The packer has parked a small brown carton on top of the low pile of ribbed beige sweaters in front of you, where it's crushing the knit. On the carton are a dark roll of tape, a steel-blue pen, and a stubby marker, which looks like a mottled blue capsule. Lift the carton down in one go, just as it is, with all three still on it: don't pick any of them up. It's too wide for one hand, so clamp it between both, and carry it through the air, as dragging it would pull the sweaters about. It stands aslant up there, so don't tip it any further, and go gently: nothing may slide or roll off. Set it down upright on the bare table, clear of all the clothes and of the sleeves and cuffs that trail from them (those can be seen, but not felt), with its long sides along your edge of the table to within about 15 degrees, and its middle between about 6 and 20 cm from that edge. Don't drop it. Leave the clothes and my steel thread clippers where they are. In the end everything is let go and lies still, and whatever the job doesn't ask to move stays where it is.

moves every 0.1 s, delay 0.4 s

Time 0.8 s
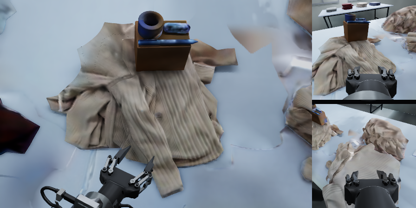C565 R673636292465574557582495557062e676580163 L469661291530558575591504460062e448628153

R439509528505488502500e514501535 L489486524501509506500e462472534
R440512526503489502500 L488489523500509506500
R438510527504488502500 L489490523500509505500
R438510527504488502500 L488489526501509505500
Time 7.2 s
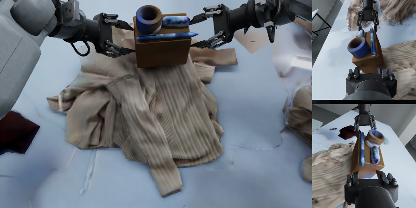C565 R501658369418555517493461592059e625603292 L463649363557574535508537407059e419575256

R489484494501497500500 L505493499501501497500
R490488494 L506495499
R490489495 L506495500
R491491494 L506496500
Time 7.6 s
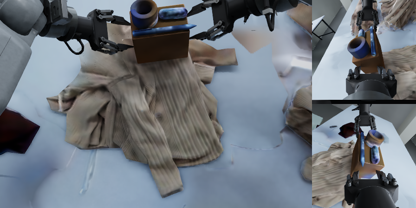C565 R500650369422559518490459591059e624597293 L462644363562569536511538408059e418576254

R491491494 L506496500
R491491494 L506496500
R491491494 L506496500
R491491495 L506496500
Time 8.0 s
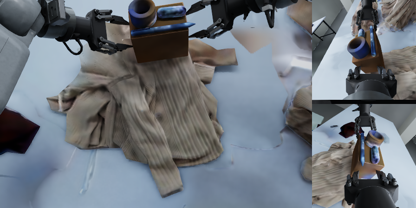C565 R500649368422561518489459590059e624595293 L462644363563569537512538408059e418576253

R491491495 L506496500
R491491495 L506496500
R491491495 L506496500
R491491495 L506496500
R491491495 L506496500
R491491495 L507496500
R493491493 L507495498
R494491491 L508495496
R497491486 L511495492
R499491483 L513495489
R502492478501499502500 L517495483
R504492473 L519495479501503499500
R508493467500500503500 L523496474501504499500
R511493464 L525496471501503499500
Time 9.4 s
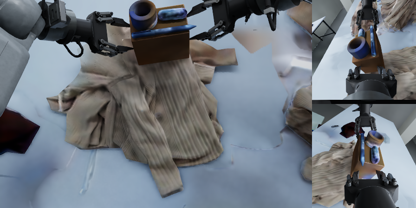C565 R501649366423561518489459590059e626595292 L463644361563569537512538408059e417577251

R513493460 L528497466500503499500
R514493459500500502500 L529497465500504498500
R515494458 L529498464501504498500
R515495457500500502500 L529499463501503499500
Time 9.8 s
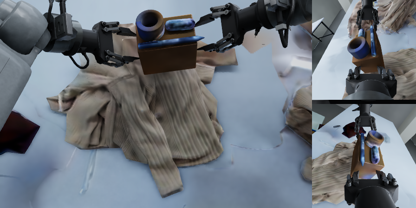C565 R506649357423560520490458590059e636596288 L468644352563569536510539408059e414578244

R515496458 L529499464501503499500
R515496458 L529499464501504498500
R515497458500500502500 L529500463500504498500
R515498458 L529501463500503499500
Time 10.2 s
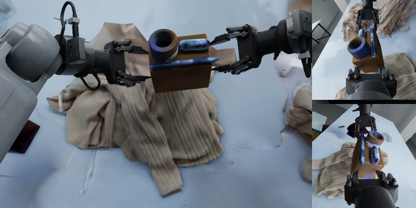C565 R513650342423560521492458591059e649598281 L475645339564569535509538408059e410581233

R515499458500500502500 L529502463501503499500
R515501459 L529503463501504498500
R515503458500500502500e524494474 L529504463500504498500
R515504458e523493473 L529506462500504499500
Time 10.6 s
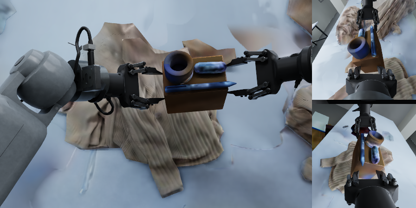C565 R521652328424560523494458591059e660599272 L484647325565569533507538408059e408585223

R515505458500499502500 L529508462500504499500
R515505459500500502500 L528508462500503498500
R514508458 L528511462500503498500
R514510459500500502500 L527512462500504498500
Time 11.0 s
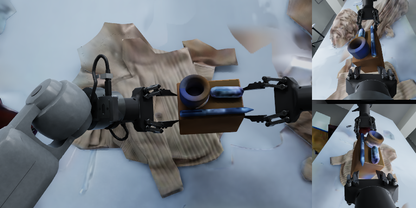C565 R529655313424560525497458591059e670599261 L491650312565569532504539408059e408590214

R513512460 L526514463499504498500
R513513461500500502500 L526516464499503498500
R512516462 L526518465499503498500
R511518462499500502500 L525520465499503498500
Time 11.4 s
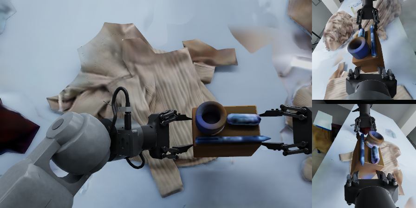C565 R537660299425560527498458591059e678598249 L499655299566569531502539408059e408593206

R509521465 L522522468499503498500
R508522468498500502500 L521524471499503498500
R505523474 L518524476499503499500
R503522478 L516524478
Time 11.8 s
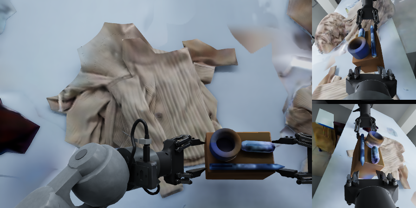C565 R544668287425560529500457590059e683598237 L506663287566569530500539408059e409594202

R500520483 L513522483
R498519486 L511521486
R495516490 L508517490
R494513492 L507515492
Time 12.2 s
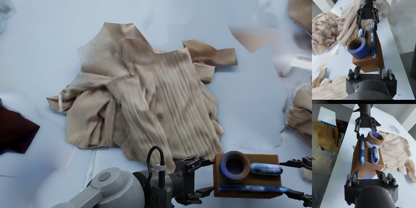C565 R549679277426560529501457590059e685598230 L511674278567569528498539408059e408592205

R493509494 L506512494
R492506495 L505510495
R492503495 L505507496
R492501496 L505505496
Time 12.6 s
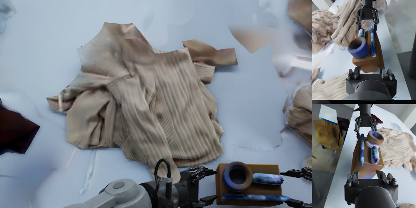C565 R551689274426560529502458591059e685600230 L513683275567569528498539408059e408589214

R492500496 L505503496
R492499497 L505503497
R492498497 L505502497
R492497497 L505501497
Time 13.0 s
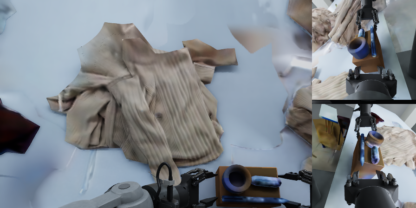C565 R551693274426561529501458591059e684602231 L514688274567569527498539408059e408588221

R492495497 L505499497
R492494497 L505497497
R492493497 L505497497
R492493497 L505497497
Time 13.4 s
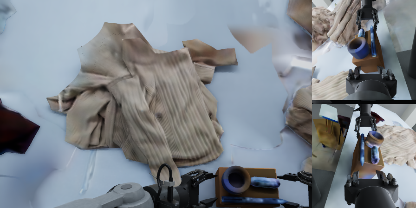C565 R551696273426561529501459591059e684603232 L514691274567569527498539408059e408588224

R492493497 L505496497
R492493497 L505496497
R492493497 L505496498
R492493497 L505496497
R492493497 L505496497
R492493497 L506496498
R492493497 L506496498
R492493497 L505496497
R492493497 L505496497
R492493497 L505496497
R495496497 L503497498
R497498497 L500498498
R500499497 L498499498
R503501498 L496499498
R509499499 L491498500
R514498499 L486497501
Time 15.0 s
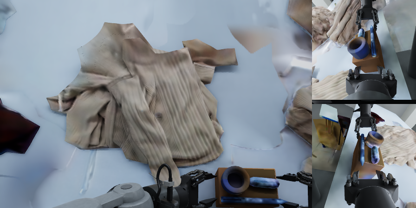C565 R551696273425560529501458591059e684604232 L513691274567569527498538408059e408588224

R519492500 L481492504
R520486501 L479486505
R520479502 L480480506
R519474504 L482476506
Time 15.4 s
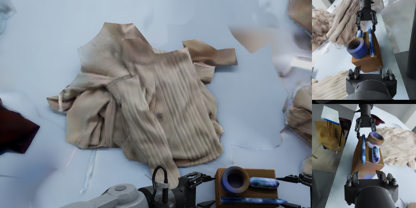C565 R553696272424558528501458591059e685602230 L511691273569568525497538407059e408588218

R514476504 L487477505
R510479504 L490481505
R506486502 L494488504
R503491503 L496493504
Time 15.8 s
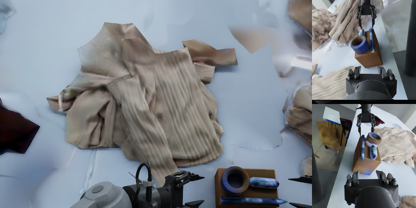C565 R560690271424559527500459591059e687596221 L504685273568569525497537407059e409591201

R501495502 L498496502
R500496501 L499498502
R499498500
R499498500 L498500501
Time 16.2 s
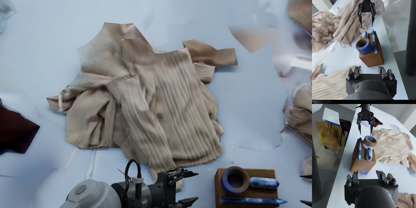C565 R563684272424559528501459591059e688591213 L501679274568568526497538408059e410593191

R499498500
R499498500 L498500501
R499498501 L499500501
hold
hold
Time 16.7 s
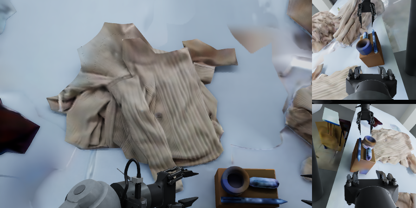C565 R564684272424559528501458591059e689590213 L501678274568568526497538408059e411593191

hold
hold
hold
hold
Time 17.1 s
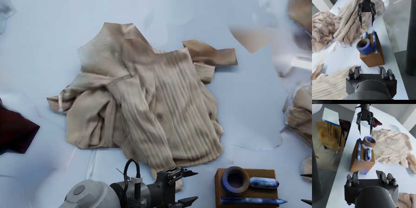C565 R563683272424559528501458591059e689590213 L500678274568568526497538408059e411593190

hold
hold
hold
hold
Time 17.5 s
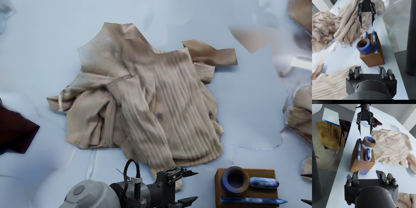C565 R563683272424559528501458591059e689590213 L500678274568568526497538408059e411593190

hold
hold
hold
hold
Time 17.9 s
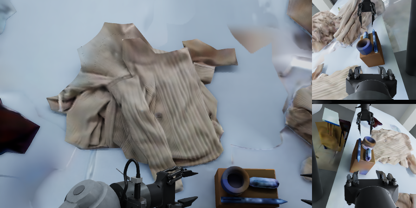C565 R563683272424559528501458591059e689590213 L500678274568568526497538408059e411593190

done
